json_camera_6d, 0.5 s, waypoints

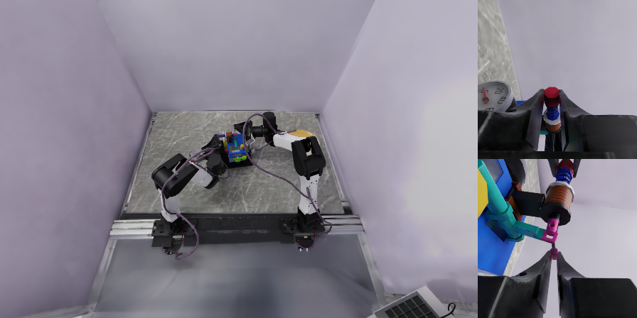R -15 -167 987, -99 3 14, -13 -50 -85, 9. L -122 -107 951, -36 -82 44, 3 -48 -88, 21. Camera 937, 2 -53 -85
{"right": {"position": [-0.015, -0.167, 0.987], "rotation": [-0.046, 0.863, -0.503, -0.134, -0.504, -0.853], "gripper": 0.009}, "left": {"position": [-0.122, -0.107, 0.951], "rotation": [-0.934, 0.299, -0.194, 0.028, -0.480, -0.877], "gripper": 0.021}}

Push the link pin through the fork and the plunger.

{"right": {"position": [-0.015, -0.167, 0.987], "rotation": [-0.045, 0.863, -0.504, -0.134, -0.505, -0.853], "gripper": 0.000}, "left": {"position": [-0.107, -0.108, 0.951], "rotation": [-0.948, 0.263, -0.177, 0.032, -0.475, -0.879], "gripper": 0.000}}
